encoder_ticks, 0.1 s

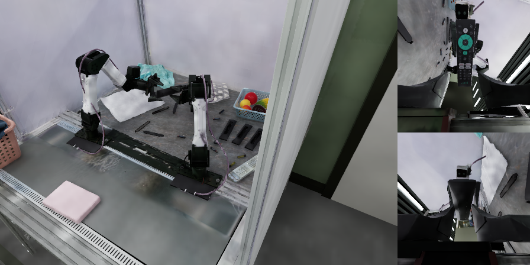R joints 26 123 58 65 -47 102, 376 34 148, 30 95 -1, -20 5 -98, 44. L joints -9 105 45 41 68 -83, 333 87 155, 23 -97 -11, 21 -7 98, 86. Camera -712 -644 902, 70 33 -64, 43 -90 0
2343,3443,2703,2782,1510,3203,44,1950,3239,2556,2515,2817,1102,86

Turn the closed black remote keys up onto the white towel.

2343,3443,2703,2782,1510,3203,0,1933,3248,2560,2564,2791,1072,86
